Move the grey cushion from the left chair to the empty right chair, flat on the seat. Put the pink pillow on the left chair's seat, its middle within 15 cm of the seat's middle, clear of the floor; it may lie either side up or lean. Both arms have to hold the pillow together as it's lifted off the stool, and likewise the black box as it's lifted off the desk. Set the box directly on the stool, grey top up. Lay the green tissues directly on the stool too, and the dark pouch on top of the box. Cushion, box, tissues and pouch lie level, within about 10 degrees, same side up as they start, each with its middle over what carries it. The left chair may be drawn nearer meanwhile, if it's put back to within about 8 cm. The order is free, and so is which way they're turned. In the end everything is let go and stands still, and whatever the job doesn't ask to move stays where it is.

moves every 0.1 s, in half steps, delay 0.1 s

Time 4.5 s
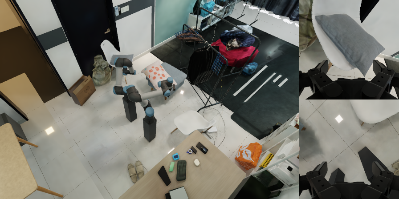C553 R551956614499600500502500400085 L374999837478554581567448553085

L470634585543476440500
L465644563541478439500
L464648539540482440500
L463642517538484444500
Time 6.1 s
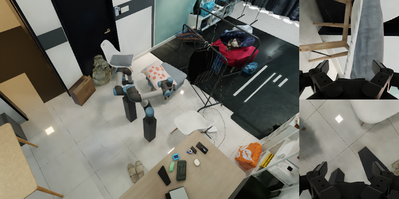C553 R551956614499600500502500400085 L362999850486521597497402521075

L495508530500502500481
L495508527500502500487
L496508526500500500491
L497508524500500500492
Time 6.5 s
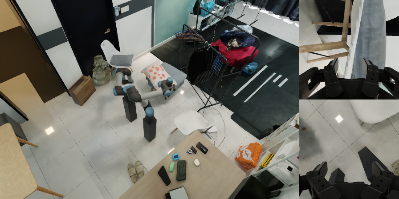C553 R551956614499600500502500400085 L361999856486521597497402520043

L498508522
L500506514
L499504513
L499504513
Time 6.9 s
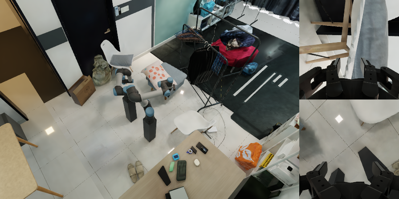C553 R551956614499600500502500400085 L360999859486520597497402520039

L498506515
L499506513
L499506513
L499504513
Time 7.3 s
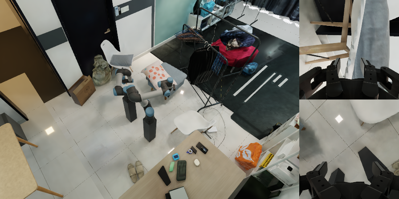C553 R551956614499600500502500400085 L360999862486520597497402520039

L499504509
L500504507
L500504507
L499504509
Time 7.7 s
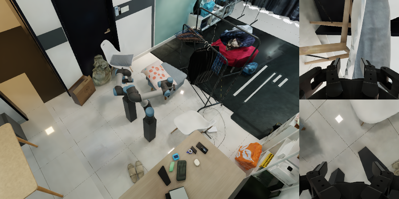C553 R551956614499600500502500400085 L359999863486520597497402520039

L499504509
L498504506
L500504504
L500504504
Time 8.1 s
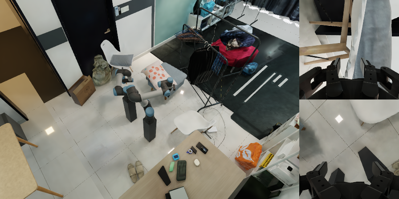C553 R551956614499600500502500400085 L359999865486520597497402520039

L501504506
L500504507
L500502504
L498502506
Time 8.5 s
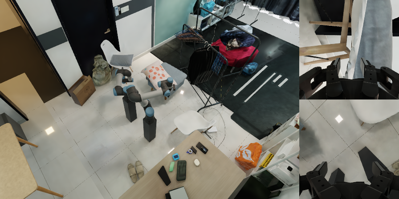C553 R551956614499600500502500400085 L359999866486520597497402520039

L500504504
L500504507
L501504506
L501502506
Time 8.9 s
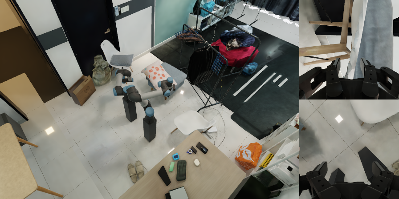C553 R551956614499600500502500400085 L359999867486520597497402520039

hold
hold
hold
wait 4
L500500500500500500460
